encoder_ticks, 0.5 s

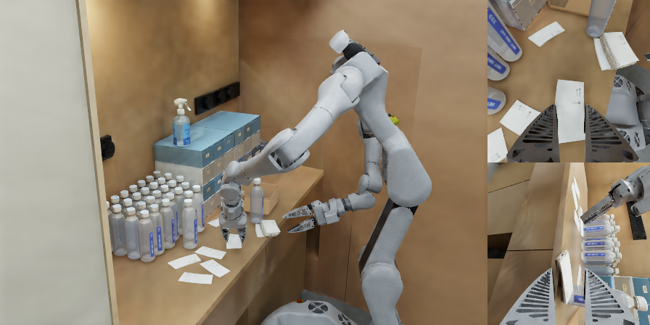R joints -83 -32 -65 -88 -46 -42 -55, 189 -71 49, 93 19 -31, 32 -3 95, 56. L joints -1 61 92 -106 -28 26 -32, 390 100 56, 4 -46 -88, -100 -8 0, 52. Camera 124 1776 991, 13 -93 -34, -99 -14 0
1108,1689,1305,1044,1528,1567,1418,56,2036,2746,3092,839,1735,2346,1689,52

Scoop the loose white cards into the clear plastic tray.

1112,1738,1344,1158,1462,1611,1398,56,2036,2746,3092,839,1735,2346,1689,47
